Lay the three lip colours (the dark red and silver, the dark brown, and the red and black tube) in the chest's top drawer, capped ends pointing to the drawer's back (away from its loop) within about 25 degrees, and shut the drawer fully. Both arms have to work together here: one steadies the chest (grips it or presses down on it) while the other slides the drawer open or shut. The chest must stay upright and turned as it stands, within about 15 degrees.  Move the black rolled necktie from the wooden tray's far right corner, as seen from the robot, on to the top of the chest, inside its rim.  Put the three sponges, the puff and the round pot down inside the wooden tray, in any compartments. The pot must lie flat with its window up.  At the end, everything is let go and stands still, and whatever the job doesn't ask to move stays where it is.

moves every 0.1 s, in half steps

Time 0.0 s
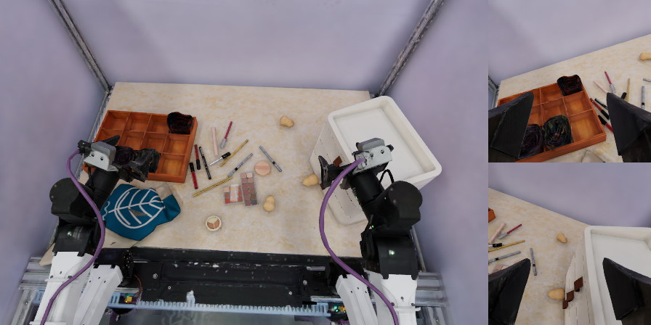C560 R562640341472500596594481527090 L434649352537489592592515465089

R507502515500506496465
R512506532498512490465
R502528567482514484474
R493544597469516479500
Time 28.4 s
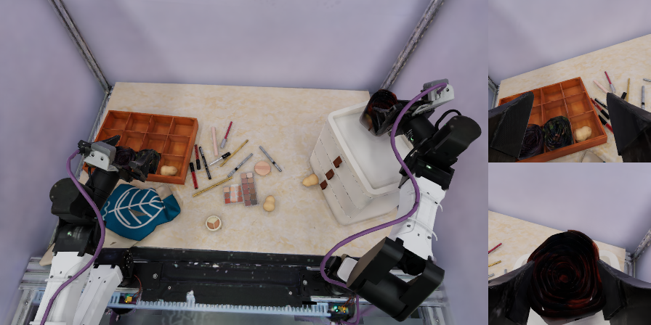C560 R595636373468498595595499532067 L434649352537489592592515465089

R514536507
R514534507
R514534507500504500490
R514534507
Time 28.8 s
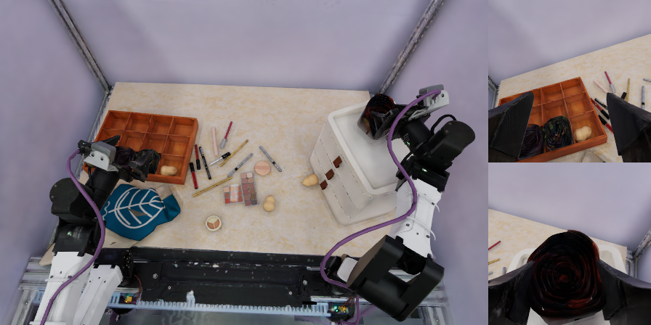C560 R595640373468499595595499532067 L434649352537489592592515465089

R514536507496504502490
R514536507495504504490
R514530507495504504490
R514526507
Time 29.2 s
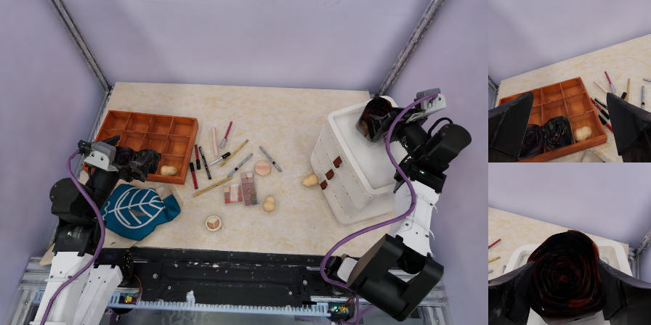C560 R595643373468499595595500532067 L434649352537489592592515465089

R514522507
R514520507
R514520507
R512518508
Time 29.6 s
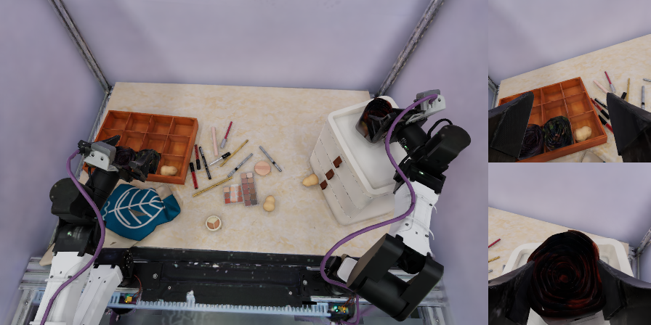C560 R595643373468499595595500532067 L434649352537489592592515465089

R510514509
R508512507
R506508504
hold
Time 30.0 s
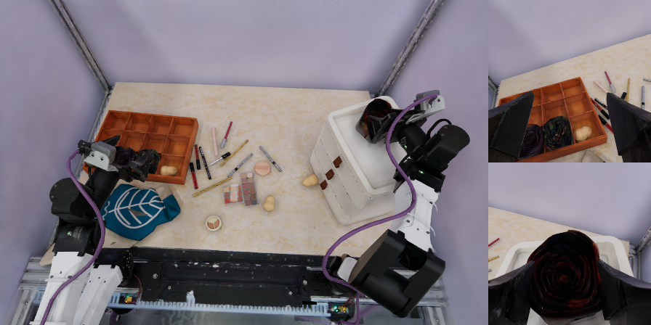C560 R596645374468500595595501532067 L434649352537489592592515465089

hold
hold
hold
R500502500500500500524
R500500500500500500524
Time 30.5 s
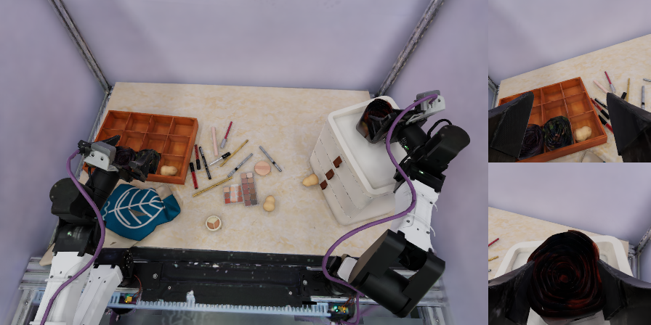C560 R596645374468500595595501532078 L434649352537489592592515465089

R500500500500500500523
hold
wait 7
R497502484495496502500
R493502466492492506500
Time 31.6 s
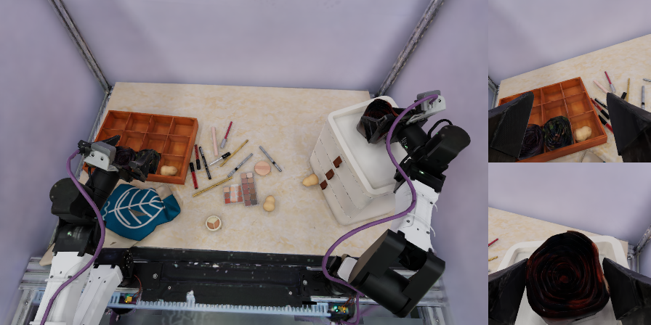C560 R597645373469500595595502531090 L434649352537489592592515465089

R499490439493490508500
R498472418494490507500
R498456407497490508500
R493454407496492511500
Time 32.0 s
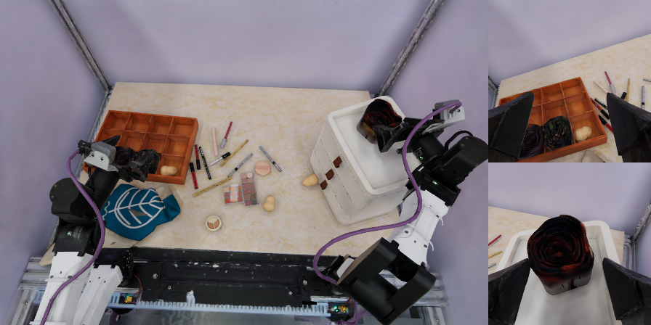C560 R602643363472502596596506528090 L434649352537489592592515465089

R475444430489498520500
R459430453484508527500
R411412483480510533500
R378402502476514535500
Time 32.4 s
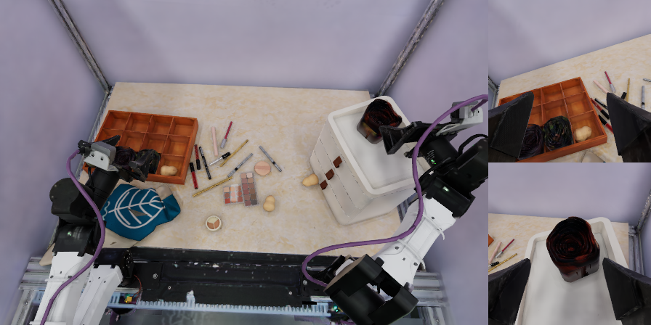C560 R597633357475505597595518524090 L434649352537489592592515465089

R343438526471512539500
R342476538468514541500
R358526550463520540500
R373550559463524539500
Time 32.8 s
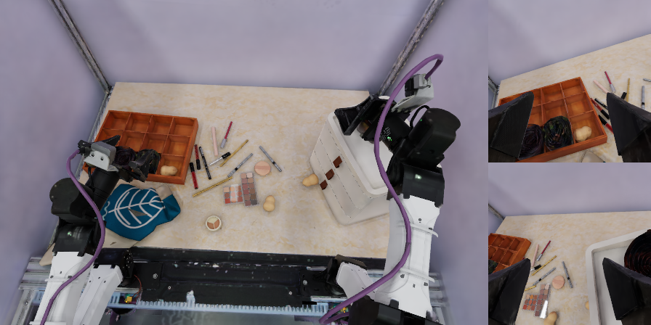C560 R568630363470514594590538523090 L434649352537489592592515465089

R386562564464526532500
R392572568466528526500
R399590567462528519500
R399602563462526513500
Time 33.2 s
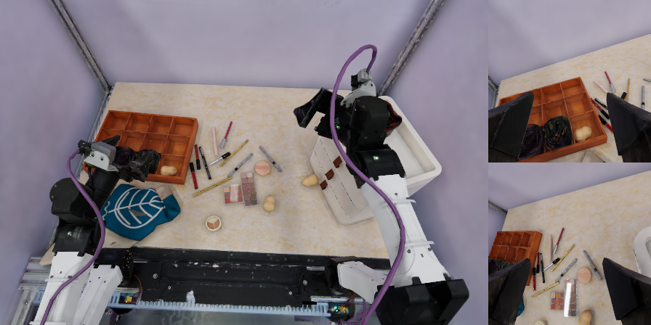C560 R547645372473533590586551507090 L434649352537489592592515465089

R401608562460526505500
R400604560462524499500
R397590564469524494500
R396578566475522489500
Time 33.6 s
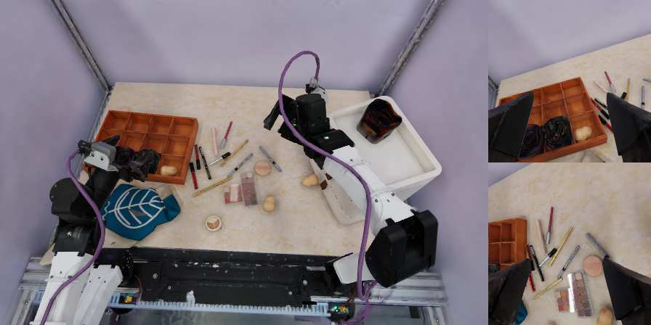C560 R530669381481556581587547487090 L434649352537489592592515465089

R396574566479520483500
R395576564479520479500
R393578563482518475500
R392578562484516470500
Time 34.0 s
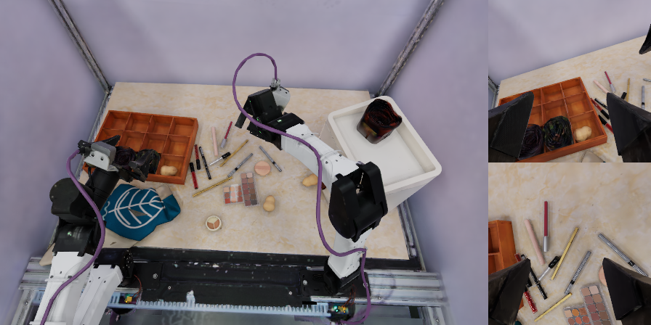C560 R512685391493568573591535476090 L434649352537489592592515465089

R397568555491512469500
R403558548492508468500
R424538532499504472500
R439518525501502478500
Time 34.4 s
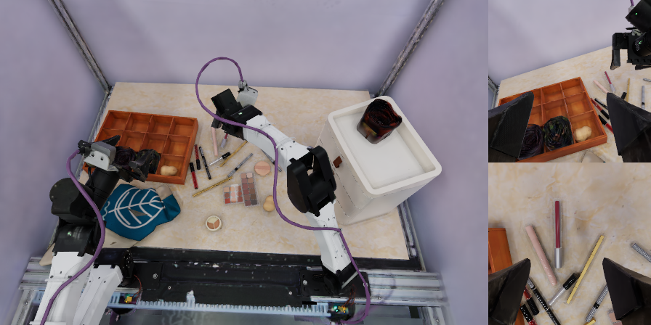C560 R496699400504572569594522473090 L434649352537489592592515465089

R461504511503502483500
R468490508503500488500
R471484504506500493500
R467482504505498498500
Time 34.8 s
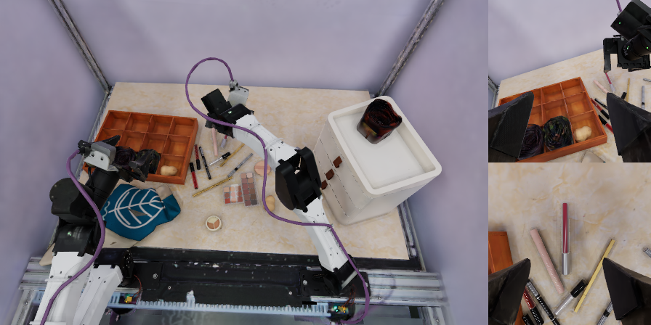C560 R492700403507571570594518472090 L434649352537489592592515465089

R471482500506496499500
R477484497
R484484494
R484484494
R484484494
R484484494
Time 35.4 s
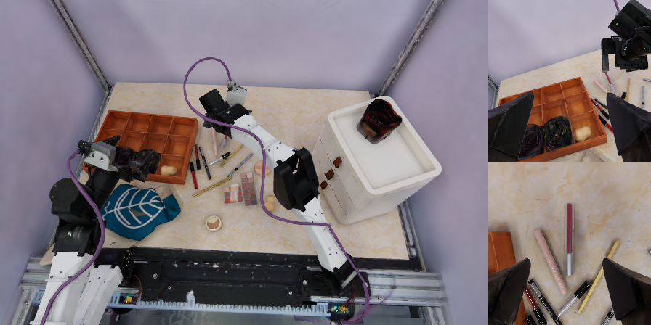C560 R490700404506571570595518473090 L434649352537489592592515465089

R485484496
R490484498
R496484502
R501486506
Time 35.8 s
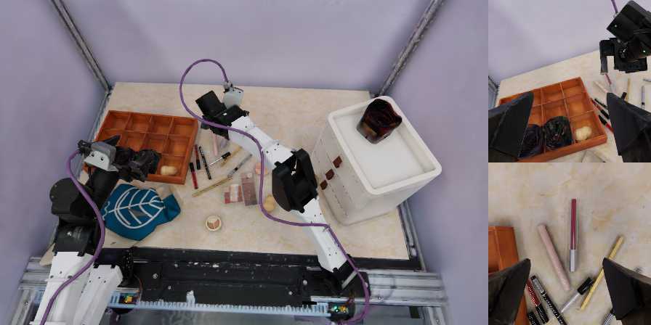C560 R488700402506570571595518474090 L434649352537489592592515465089

R502486505
R502488505
R503496503
R503498501
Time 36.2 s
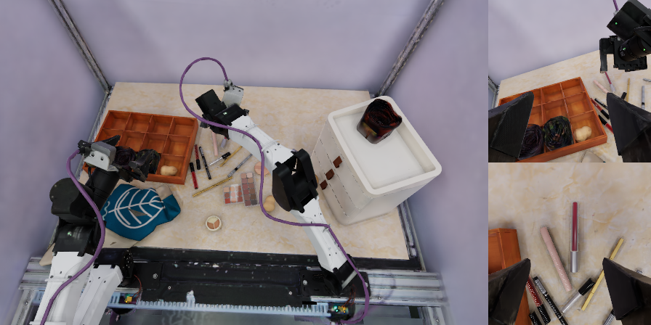C560 R488699403506569572595518474090 L434649352537489592592515465089

hold
hold
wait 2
R503500501500502500460
R502498499500502500460
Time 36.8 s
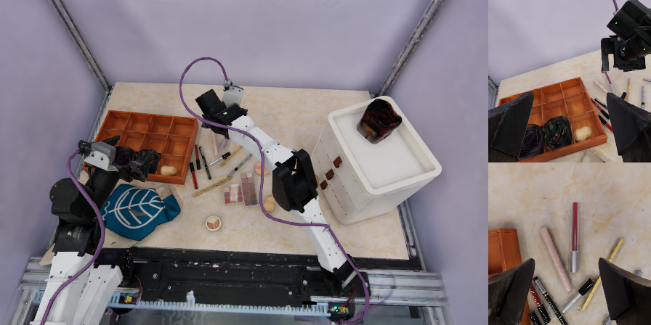C560 R488699403506569572595518475065 L434649352537489592592515465089

R502498499500500500460
R502500499499500498481
R502502499497500499486
R502502499497500499495
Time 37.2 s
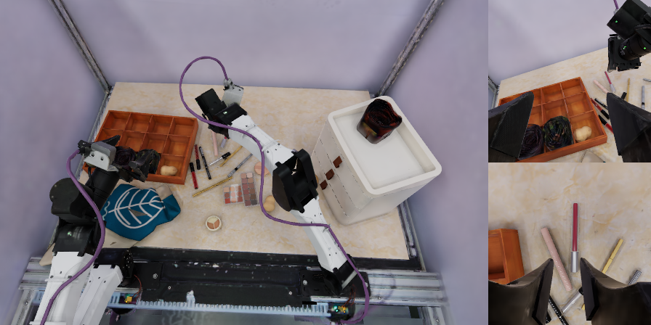C560 R488697403506569572595519475033 L434649352537489592592515465089

R502504499
R501514497
R500516496
R494526507501502502500
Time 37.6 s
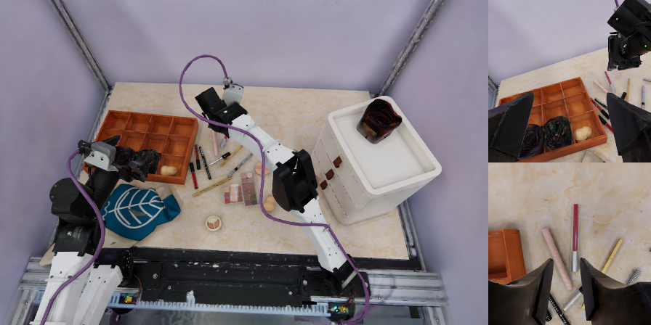C560 R488697403506569572595519475033 L434649352537489592592515465089

R490536517506504504500
R489564525506504504500
R491592528503504503500
R494606527
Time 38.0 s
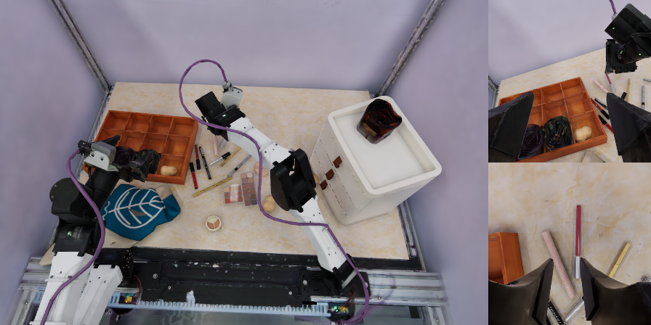C560 R486703405506568573595519475033 L434649352537489592592515465089

R499604527500500500500
R506580524
R509556525502502504500
R511538519502502504500
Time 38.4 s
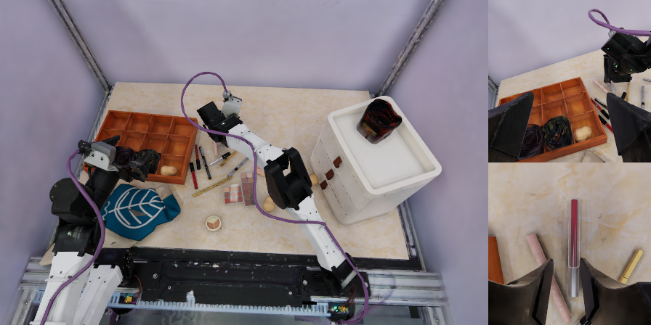C560 R487715407507569572595517474033 L434649352537489592592515465089

R509534511498502501500
R507530506
R505528502
R503522503
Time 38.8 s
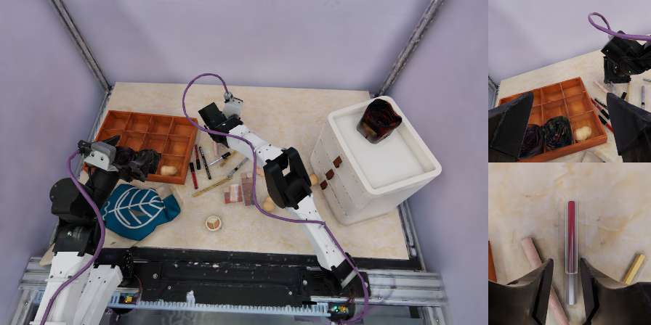C560 R488717408508569572595517473033 L434649352537489592592515465089

R503514503
R503512503
R503510503
R503510503
R502510504
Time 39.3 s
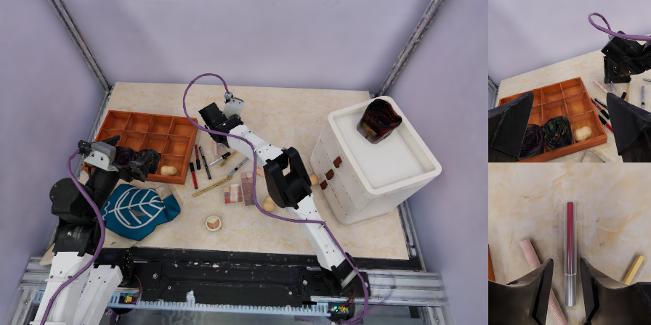C560 R488718408508569572595517473033 L434649352537489592592515465089

R500510500
R497512499
R496510495
R497506497
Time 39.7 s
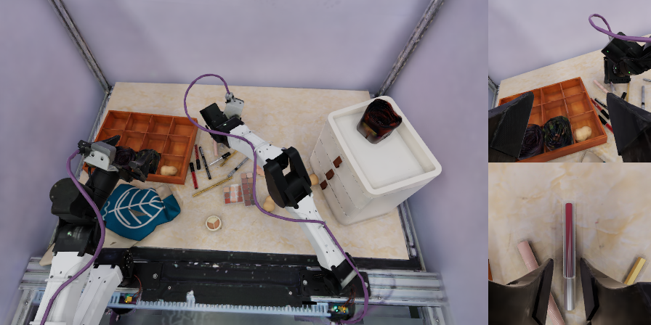C560 R488719408508569572594518472033 L434649352537489592592515465089

R498502496
R498502496
R498502496
R500502496
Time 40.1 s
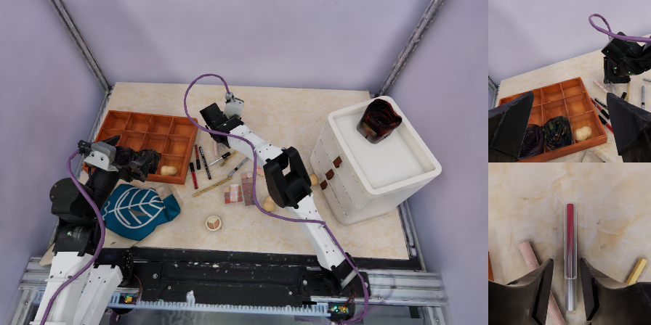C560 R488719409508569572594518473033 L434649352537489592592515465089

R500502496
R500502496
R500502496
R500502496
R500502496
R500502496
R500502496500500500468
R500502496500500500468
R501500497500500500479
